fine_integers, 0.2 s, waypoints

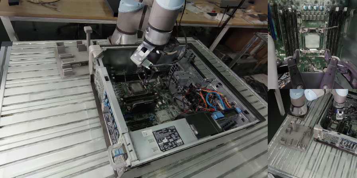R 339 -51 85, 0 0 -100, -100 1 0, 60. Camera 699 -318 486, -56 38 -73, 36 91 20
33862,-5117,8537,-22137,22291,3,5961

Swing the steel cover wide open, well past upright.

33863,-5094,8552,-22139,22287,-1,7252
